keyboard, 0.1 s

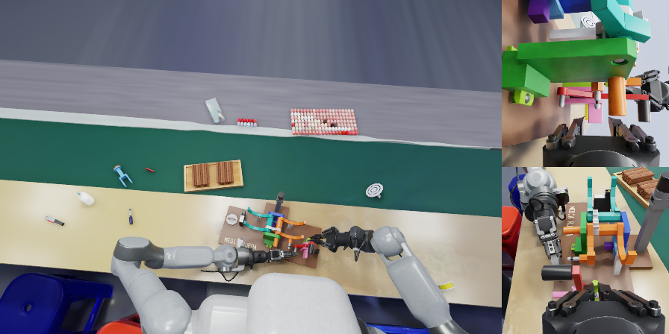R 253 1136 242, -67 73 16, 23 0 97, 9. L 191 1176 189, 99 9 8, 9 -100 -1, 38. Camera 1256, 1 90 45, 100 -1 0

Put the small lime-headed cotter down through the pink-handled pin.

R> f1 x9
